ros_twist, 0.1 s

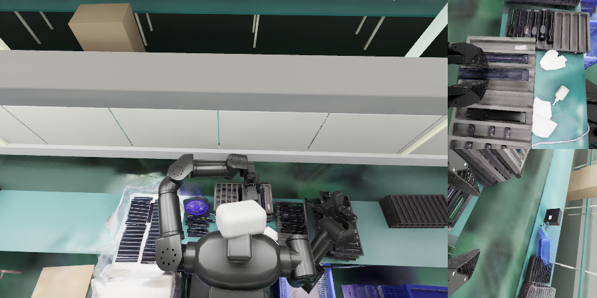R 374 -439 240, 74 33 -59, 41 -91 1, 92. L 371 -117 247, -7 -22 -97, -5 98 -21, 20. Camera -89 41 1417, 54 2 -84, 3 -100 0

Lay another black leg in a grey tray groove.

right_twist: {linear: {x: 0.000, y: 0.000, z: 0.000}, angular: {x: 0.00, y: 0.00, z: 0.00}}
right_gripper: {position: 0.092}
left_twist: {linear: {x: -0.004, y: -0.021, z: -0.014}, angular: {x: -0.03, y: -0.01, z: -0.12}}
left_gripper: {position: 0.008}
